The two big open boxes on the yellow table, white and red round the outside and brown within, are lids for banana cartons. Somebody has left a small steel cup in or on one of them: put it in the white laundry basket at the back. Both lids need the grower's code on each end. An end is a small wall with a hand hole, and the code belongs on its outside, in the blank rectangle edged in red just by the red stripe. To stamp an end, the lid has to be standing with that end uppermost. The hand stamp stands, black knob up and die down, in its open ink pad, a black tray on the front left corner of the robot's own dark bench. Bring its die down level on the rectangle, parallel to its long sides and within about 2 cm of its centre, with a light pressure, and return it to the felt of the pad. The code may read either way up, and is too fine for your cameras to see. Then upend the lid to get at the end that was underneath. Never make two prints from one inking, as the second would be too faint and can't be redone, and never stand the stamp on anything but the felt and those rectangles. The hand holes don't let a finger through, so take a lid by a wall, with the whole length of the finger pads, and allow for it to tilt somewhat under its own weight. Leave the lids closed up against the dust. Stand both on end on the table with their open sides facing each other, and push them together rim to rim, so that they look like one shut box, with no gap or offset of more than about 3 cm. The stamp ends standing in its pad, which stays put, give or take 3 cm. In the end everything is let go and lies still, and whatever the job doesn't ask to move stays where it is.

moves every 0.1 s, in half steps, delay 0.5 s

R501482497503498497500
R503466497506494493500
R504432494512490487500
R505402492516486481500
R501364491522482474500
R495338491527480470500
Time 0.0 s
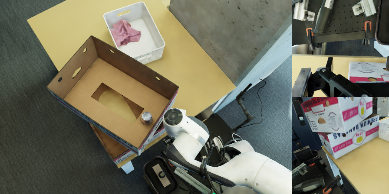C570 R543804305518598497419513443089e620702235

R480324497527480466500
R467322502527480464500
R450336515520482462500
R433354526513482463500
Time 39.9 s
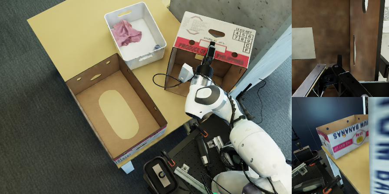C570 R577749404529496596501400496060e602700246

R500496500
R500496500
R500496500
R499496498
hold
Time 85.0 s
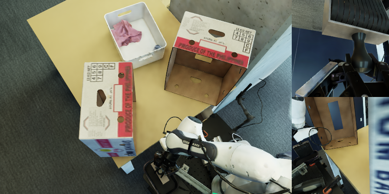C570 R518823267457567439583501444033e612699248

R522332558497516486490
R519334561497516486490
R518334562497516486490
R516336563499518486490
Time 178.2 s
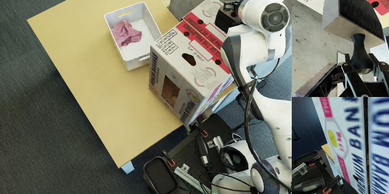C570 R588692413506569572400500508035e610699259

R460524535503490497490
R458524536503490497490
R458524536503490497490
R464522533503492497490
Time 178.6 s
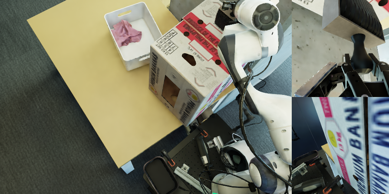C570 R590699418510569572401499514035e609699262

R476516527503494497490
R489506515
R498498505
R503492497
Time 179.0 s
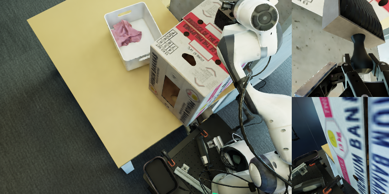C570 R589699418509568572401499514035e609700263

R502490495
R504492494
R504492494
R502496495
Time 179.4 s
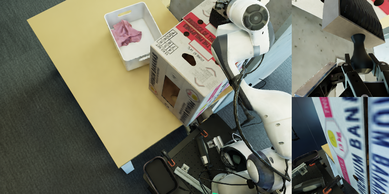C570 R585703423508567573401500511035e608700266

R502498495
R503502497
R501504497
R501504497
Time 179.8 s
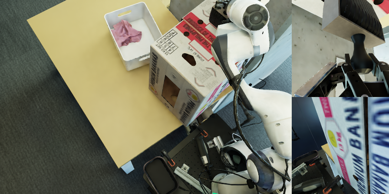C570 R585702423508567574401500511035e608700266

R501504497
R501504497
R499504498
R499504498
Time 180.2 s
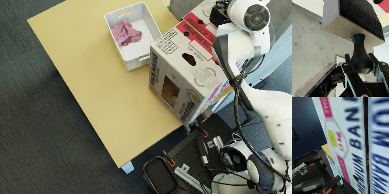C570 R585701422508567574401500511035e608700265

R499504498
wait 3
R498522501499500503490
R497540503
R497544503
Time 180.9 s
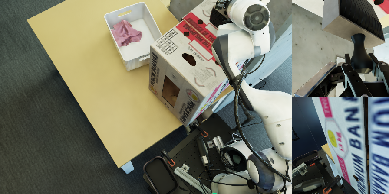C570 R585702422508567574401500511035e608700265

R497544503
R497538503504500505490
R496526501506500504490
R497522499507500506490
R497518497507502506490
R499516496507502506490
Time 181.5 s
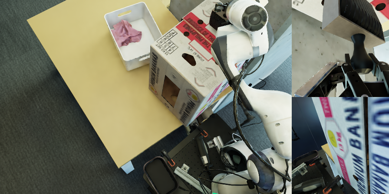C570 R585707422509569572401501511035e608700265

R497518497506502504490
R497524497506502504490
R497530497504502505490
R497530499504502505490
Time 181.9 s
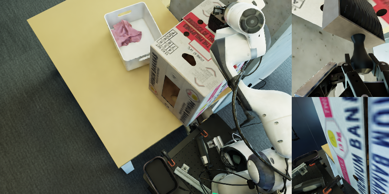C570 R585711423508569572400502510035e609700265

R496530501
R496530501
R496530501
R496530501
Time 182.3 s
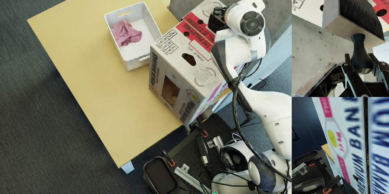C570 R585712423508568573400501509035e609700264

R496530501
R494530502
R495528504
R495528504
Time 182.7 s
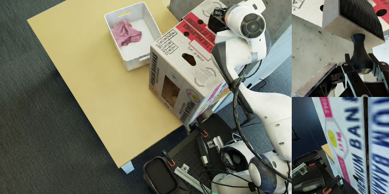C570 R585712422507567573400501509035e609700263

R495528504
R495528504
R495510504
R495492504
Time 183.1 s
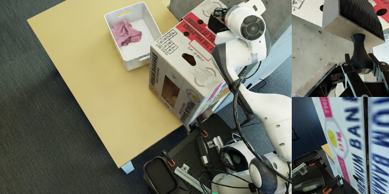C570 R585712422507566574400500509035e610699262

R495456504
R493420505
R470380479496490501490
R446350455496478501490
R416358421494460500490
R397376396491448499490
R387406374490438497490
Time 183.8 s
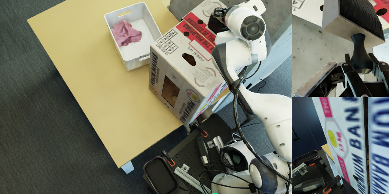C570 R586711422508567574400500510035e610699262

R382428363490434497490
R381450355490432497490
R382464351490430497490
R381480349492428497490
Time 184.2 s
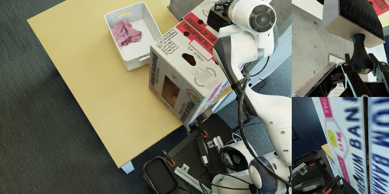C570 R579695415500568573400500500035e609699261

R382494346493428498490
R386508345494428500490
R391516341494428500490
R395524339494426502490
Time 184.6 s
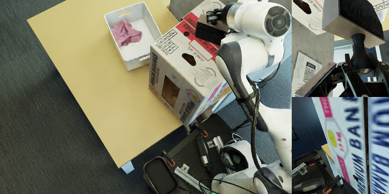C570 R561686396480572566405500470035e612699255

R399530340494426502490
R405542339497426503490
R411550342497426503490
R421566346497424503490
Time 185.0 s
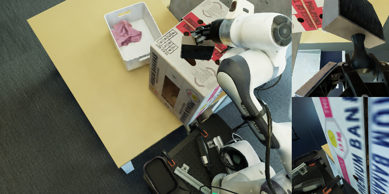C570 R544687374460576552420499440035e615699248

R429578350495424504490
R439592359495424504490
R447602364497424503490
R456610369497424503490
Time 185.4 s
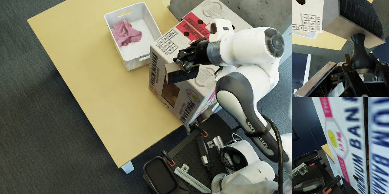C570 R528694352447578532446497416035e620700243

R461612373498426505490
R469614377497428508490
R475616381497430510490
R481616385496432512490
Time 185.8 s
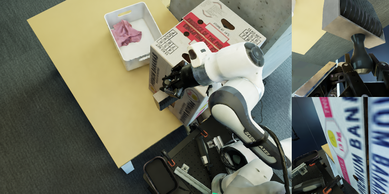C570 R516709332441580508479495402035e626701241

R484616388496434512490
R487614394497436514490
R488614397498438516490
R488616404496440519490
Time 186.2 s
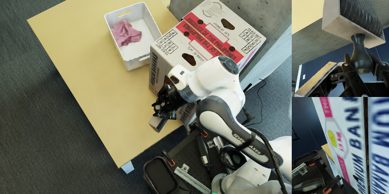C570 R510732315445582485515492401035e630702241

R489618410496442519490
R493620415495444519490
R495622420495446521490
R499624425493448522490
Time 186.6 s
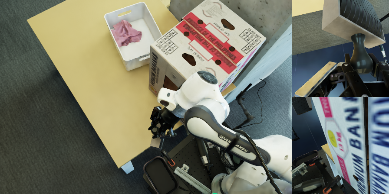C570 R509755298454582465547489412036e631702244

R502624428492450523490
R511626434490454523490
R515626438490458523490
R515616451490466523490
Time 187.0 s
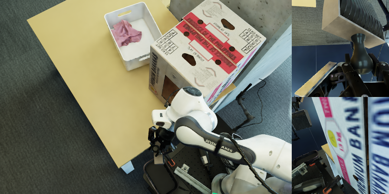C570 R512778283466580450572488431036e630702248

R515606460488472524490
R508586471489482521490
R501570480490488519490
R492548490492492518490
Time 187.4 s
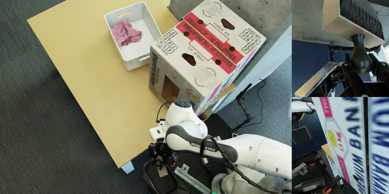C570 R517802271477576439588490454036e624700253

R483532496493496516490
R475510503497500514490
R471494507499502513490
R467484509499504513490
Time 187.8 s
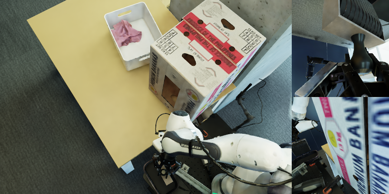C570 R524822263483571432595493469036e615699258

R465478509499504513490
R467476509498504511490
R467478509498504511490
R471478507499504509490
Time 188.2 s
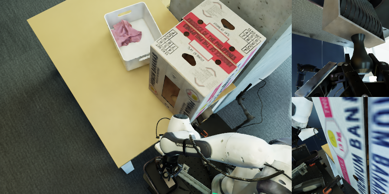C570 R527830261485569429596493473036e608699260

R477482507500502506490
R484488504
R494492500
R499496498
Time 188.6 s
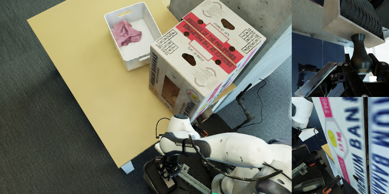C570 R526830261483568429596495473036e607699260

hold
R504498499
R504498499
R504498499
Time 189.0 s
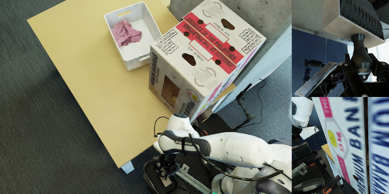C570 R523828262480568429596498471036e607699260

R504498499
R504498499
R504500499
R504500499
R504500499
R504500499
R504500499
R504500499
R504500499
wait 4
R500518500
R501532502
R501544502498500501490
R497550503
R494552507
R490552508
R489544511
R487542511
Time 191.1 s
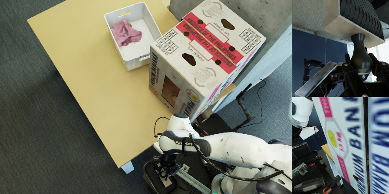C570 R524828261480567429596498471036e607699261

R485540512
R485536512
R485536512
R485536512
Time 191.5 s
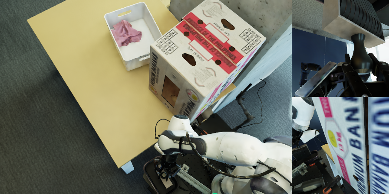C570 R525832261480566427596497472036e604700262

R484532513
R483528511
R483526511
R483524511
